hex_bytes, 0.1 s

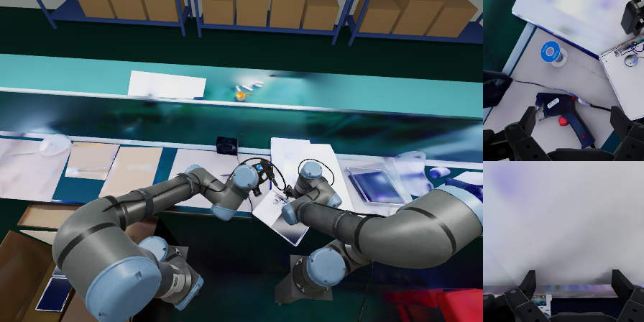R 284 1062 485, 0 100 -1, 78 0 -63, 88. L 64 899 521, 14 88 46, 46 35 -81, 87. Camera 1079, 2 82 57, 100 -2 0

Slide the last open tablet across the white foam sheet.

81C7FD7BA800800800000800800800800800800000
